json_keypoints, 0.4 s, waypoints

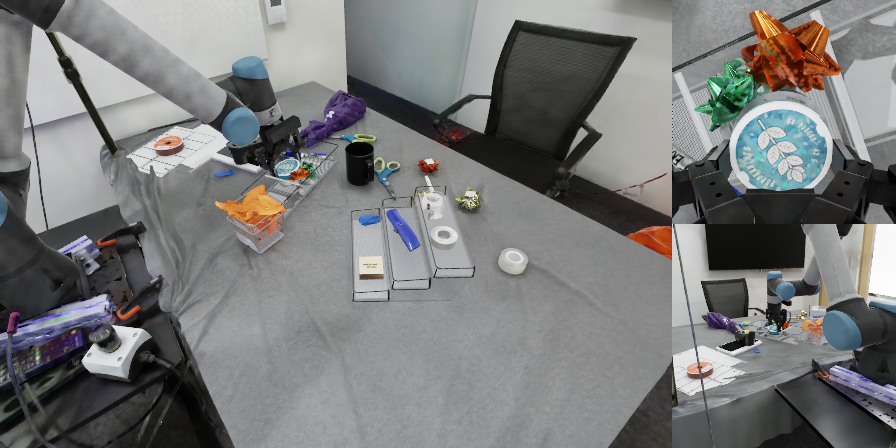R 621 78 53, 15 -6 -99, -98 -11 -14, 72. Camera 264 -727 611, 40 62 -67, 81 -58 -6
{"arm": {"points": [603.6, 85.8, 171.5, 666.6, 83.5, 59.5, 575.8, 73.4, 46.6]}}

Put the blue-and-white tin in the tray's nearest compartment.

{"arm": {"points": [581.7, 74.6, 226.9, 625.0, 70.2, 112.1, 573.5, 64.4, 104.8]}}
